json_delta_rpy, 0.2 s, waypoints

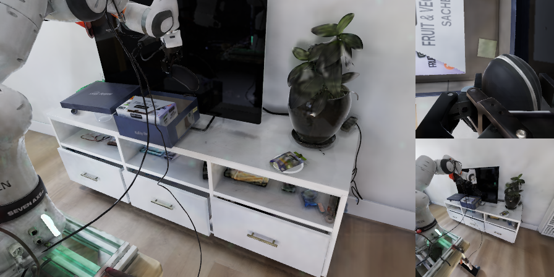R 804 132 284, 23 20 -95, 97 1 24, 68. Camera -187 -624 700, 72 44 -54, 48 -87 -7

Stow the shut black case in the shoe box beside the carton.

{"arm": {"position": {"x": 19.7, "y": 28.0, "z": -4.4}, "rotation": {"roll": 9.2, "pitch": 1.0, "yaw": -4.9}, "grip": 0.32}}
